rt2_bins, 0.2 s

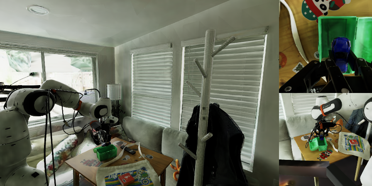R 502 157 104, 1 2 -100, 15 99 2, 31. Camera -34 -735 609, 70 71 -13, 71 -70 0

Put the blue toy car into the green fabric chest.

0 128 128 128 128 128 128 255
